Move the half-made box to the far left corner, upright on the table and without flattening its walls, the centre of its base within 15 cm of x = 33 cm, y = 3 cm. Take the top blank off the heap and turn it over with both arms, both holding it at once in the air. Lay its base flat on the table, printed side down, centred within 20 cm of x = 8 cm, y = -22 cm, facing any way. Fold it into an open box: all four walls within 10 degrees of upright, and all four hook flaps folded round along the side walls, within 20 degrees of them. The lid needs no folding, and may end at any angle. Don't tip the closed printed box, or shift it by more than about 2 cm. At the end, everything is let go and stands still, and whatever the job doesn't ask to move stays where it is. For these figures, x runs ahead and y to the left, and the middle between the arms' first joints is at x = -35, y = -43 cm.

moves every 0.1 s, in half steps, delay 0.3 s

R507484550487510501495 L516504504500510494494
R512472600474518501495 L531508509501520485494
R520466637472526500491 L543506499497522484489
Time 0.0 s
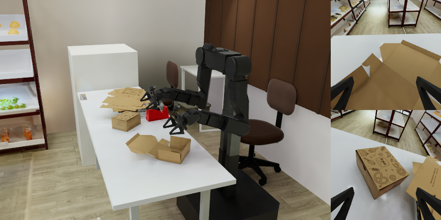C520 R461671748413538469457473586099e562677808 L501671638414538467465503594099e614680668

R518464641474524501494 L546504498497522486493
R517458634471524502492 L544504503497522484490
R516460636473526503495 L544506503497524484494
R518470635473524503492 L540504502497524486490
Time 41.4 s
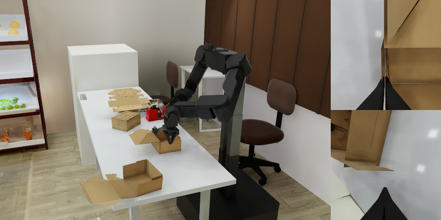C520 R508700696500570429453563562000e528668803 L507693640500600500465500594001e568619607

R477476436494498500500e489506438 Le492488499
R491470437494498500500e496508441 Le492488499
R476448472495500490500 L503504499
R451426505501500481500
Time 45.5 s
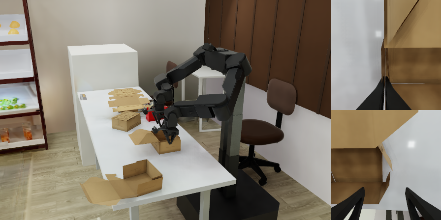C520 R491681681501600496466504594065e490626751 L506693640499600500464500593001e567618607

R503498497
hold
hold
R501520498504500501500 L500500500500502500521
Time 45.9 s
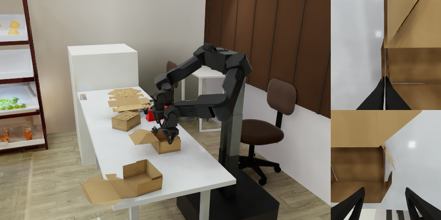C520 R491681680501600495466505594065e490626751 L506693640499600500464500593001e567618607

R499538497508500503500 L500500500500502500521
R503552499510500502495 L504462500500500500515
R499554504510502502495 L506422500
R495548507506502500479e504500489 L518404492514502509509
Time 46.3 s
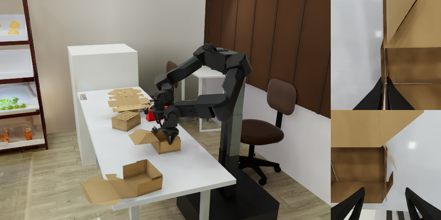C520 R492682679500600495465505594065e491627750 L506693640500600500465500594013e567617606

R493540506504502501482e500496494 L538410478523502513509
R486518508505500504491 L564426460527498512515
R486502503 L570436466533498514511
R493500502502500501460 L546462479518498509506
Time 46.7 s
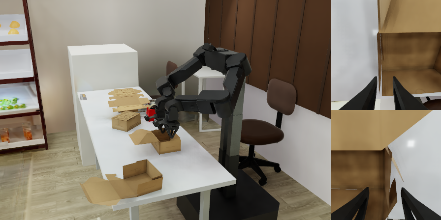C520 R494692678501600498466502594046e494630747 L509681640498600507466493594026e572612603

R493498502501500503460 L519484488
R493498502502500501474 L498494510
R494498500502500501494 L498494512501506503500
R490500503 L500494506
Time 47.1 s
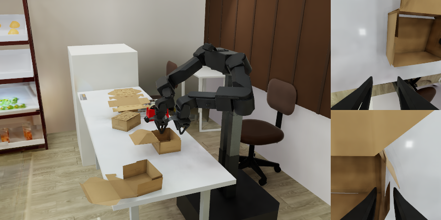C520 R493693679500600499466501594016e494630747 L519671633492597522464476590038e592606596

R493500502 L500496504
R496498500 L499496502
hold
hold
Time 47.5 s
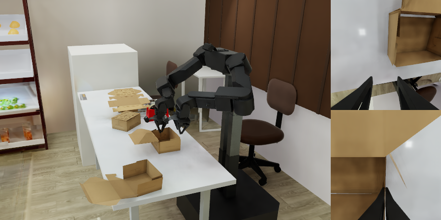C520 R492693679500600500466500594001e494629747 L519671634492597523465476591038e591606596

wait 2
R500500500500500500521
R500500500500500500521
R500500500500500500515
hold
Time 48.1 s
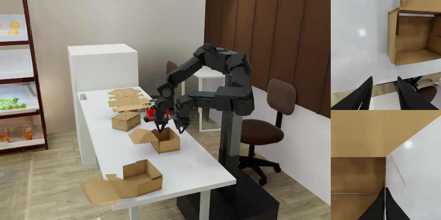C520 R492693679499600500466500594004e493629747 L519671635492597523466476591038e591606596

hold
hold
hold
R503464503
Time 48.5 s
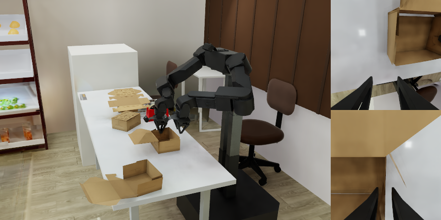C520 R492693679499600500466500594021e493628747 L519671635492597523466476591038e591606596

R504426506
R508408520485498501509
R514418542472498496509
R524442575467500486515
R530448581466502483511e484532637
R528468551479500488506e493520583
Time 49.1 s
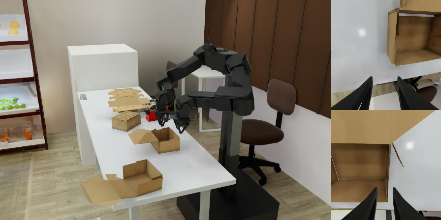C520 R494679679499600494464505593026e490622750 L519671635492597523466476591038e591606596

R511484521492500499500
R504500501
R504502501
R504502501
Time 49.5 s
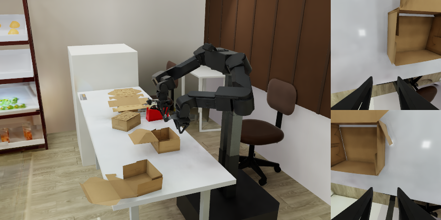C520 R497670691507597478466523591038e486625769 L519671635492597523466476591038e591606596

R504502501
R504502501
hold
hold
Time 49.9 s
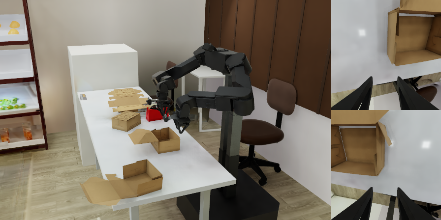C520 R497670691507597478466523591038e486626769 L519671635492597523466476591038e591606596

hold
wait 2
R479520477509500503514
R455538456519500507514
R439550439526502510521
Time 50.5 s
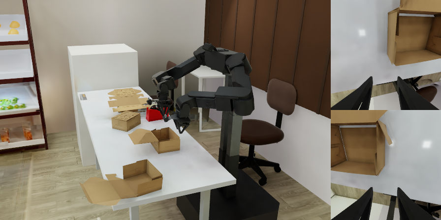C520 R498671691507597477467524591038e486626768 L519671635492597523466476591038e591606596

R431544438526504512515
R442546461522504510510
R458550480518504509500
R474550497512502507500
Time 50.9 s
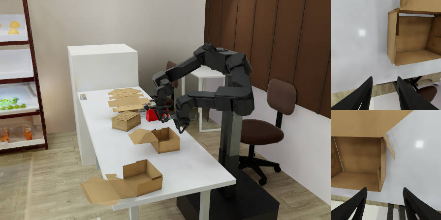C520 R492678682504599488465513593060e487623758 L519671635492597523466476591038e591606596

R484548496509502503500e512502473
R497548501506500500493e511508483
R499542504504500500493
R497524501
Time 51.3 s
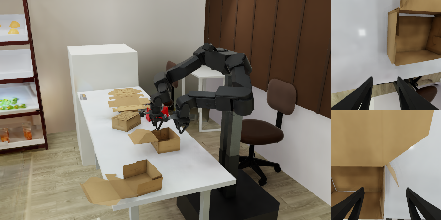C520 R485686677499600497467503594066e490622747 L519671635492597523466476591038e591606596

R500512500
R497500497502498501460
R498500495501498503460
R495500496501498503460
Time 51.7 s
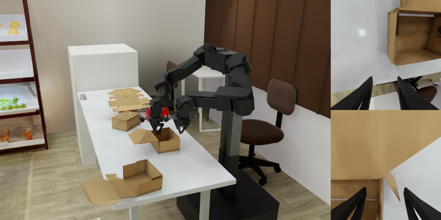C520 R485693678500600499467501595059e492624746 L519671635492597523466476591038e591606596

R497500497502498501475
R498500499500498500494
hold
hold
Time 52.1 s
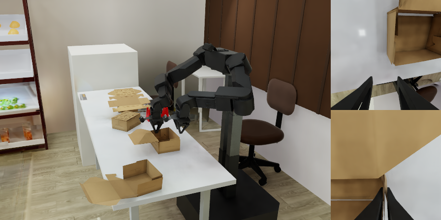C520 R486693678500600499467500594004e492624746 L519671635492597523466476591038e591606596

hold
hold
R497500503
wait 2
R498500499500500500521
R498500499500500500521
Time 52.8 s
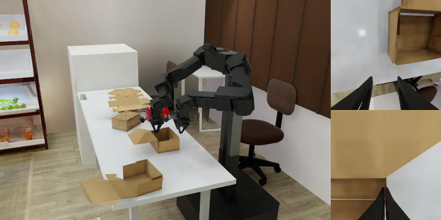C520 R486693677500600499466500594001e492624745 L519671635492597523466476591038e591606596

R499500502502502501515
hold
hold
R497498501
hold
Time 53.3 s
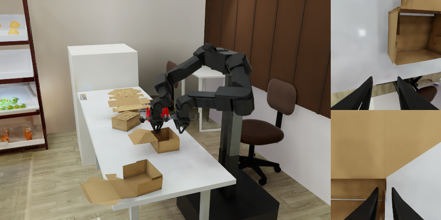C520 R486693677499600499465500594021e492623745 L519671635492597523466476591038e591606596

R501456503
R506414507
R526402522482496498510
R541420549470496493510
R565448579468496484515
R576454577466496483510
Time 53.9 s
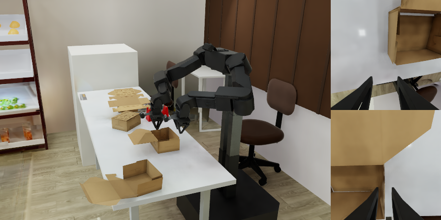C520 R486683678499600499467501595023e489620748 L519671635492597523466476591038e591606596

R562468540477494487506
R533486514489494494500
R511498500
R509500499
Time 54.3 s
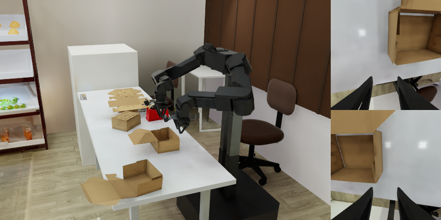C520 R495671691505598479468521592038e485623767 L519671635492597523466476591038e591606596

R509498499
R509498499
R506500500
R504502500
R504502500
R504502500
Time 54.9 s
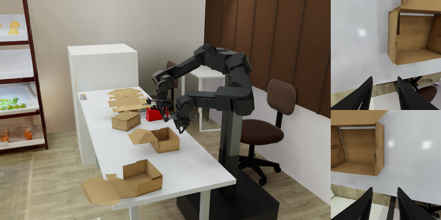C520 R497670692507597477467524591039e485624770 L519671635492597523466476591038e591606596

hold
hold
hold
hold
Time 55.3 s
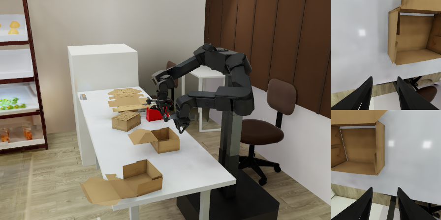C520 R497670692507597477467524591039e486625770 L519671635492597523466476591038e591606596

hold
hold
hold
hold
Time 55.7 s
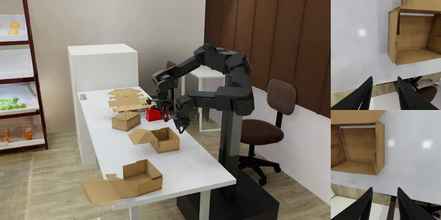C520 R497670692507597477467524591039e486625770 L519671635492597523466476591038e591606596

hold
hold
hold
hold
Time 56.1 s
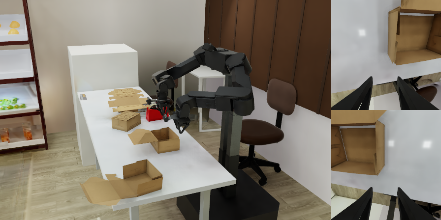C520 R497670692507597477467524591039e486625770 L519671635492597523466476591038e591606596

done
